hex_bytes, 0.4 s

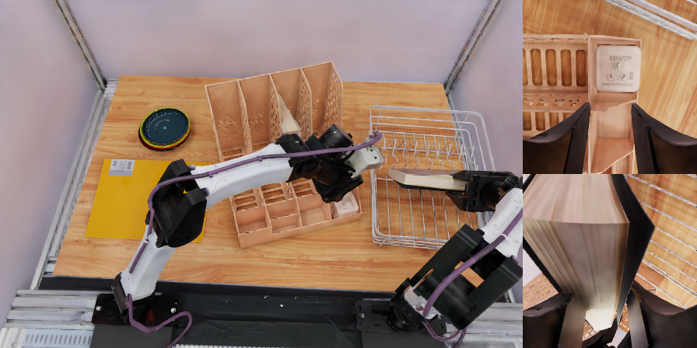R 437 781 446, -5 74 67, -7 67 -74, 36. L 171 824 457, 60 78 17, 27 0 -96, 35. Camera 953, -1 85 52, 100 2 0

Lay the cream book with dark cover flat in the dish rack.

80B7FE8078067FE7EFFFF8098037FA7FB811803925
